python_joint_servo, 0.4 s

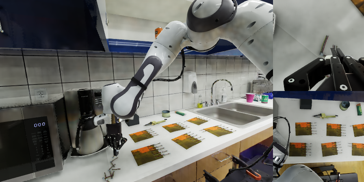R joints 15 36 26 -112 -25 143 -76, 468 395 50, 0 0 -100, -76 -66 0, 5. Camera -46 487 424, 91 -39 -13, -40 -91 -5
arm.servo_j([0.259, 0.635, 0.449, -1.954, -0.436, 2.489, -1.335])
arm.gripper.move(0.005)

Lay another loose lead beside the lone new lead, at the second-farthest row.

arm.servo_j([0.257, 0.634, 0.446, -1.959, -0.435, 2.495, -1.337])
arm.gripper.move(0.000)
